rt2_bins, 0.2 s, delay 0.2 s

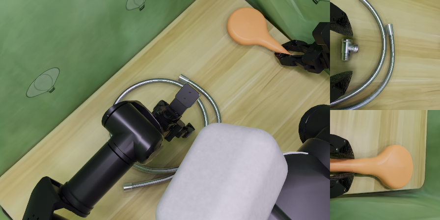R 203 -537 19, 68 8 -73, 11 -99 -1, 28. L 277 -140 64, 4 -43 -90, -100 -5 -3, 71. Camera 155 39 1118, 15 -15 -98, -70 -71 0

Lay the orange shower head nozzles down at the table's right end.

0 129 127 128 127 128 128 255 128 128 128 128 128 128 59
